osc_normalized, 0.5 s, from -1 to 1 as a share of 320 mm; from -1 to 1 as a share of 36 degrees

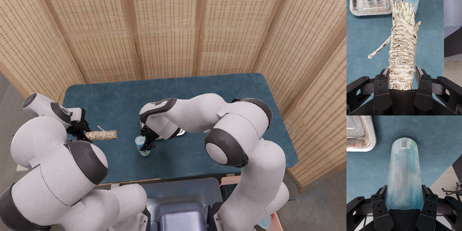R 347 195 112, -18 64 -75, -97 -24 2, 54. L 345 431 208, 2 -34 -94, -99 -11 1, 41. Camera -139 25 1130, 54 0 -84, -2 -100 -1

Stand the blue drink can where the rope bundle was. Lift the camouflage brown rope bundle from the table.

[0.000, 0.000, 0.003, -0.002, -0.009, 0.003, 0.68, 0.001, -0.001, 0.000, 0.000, 0.001, 0.001, 0.98]
